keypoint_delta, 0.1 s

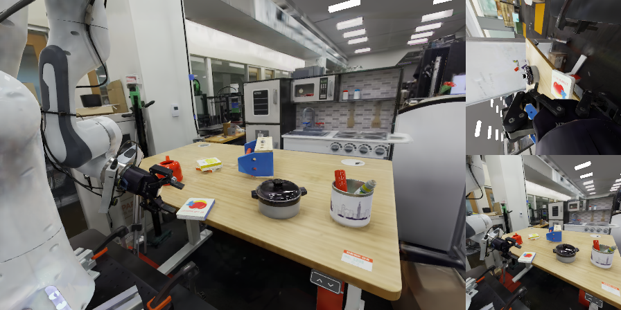R -177 278 519, 88 46 -14, -45 89 11, 89. Camera 331, -2 28 96, 100 8 0

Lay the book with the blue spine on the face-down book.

R505544506496507490497498488
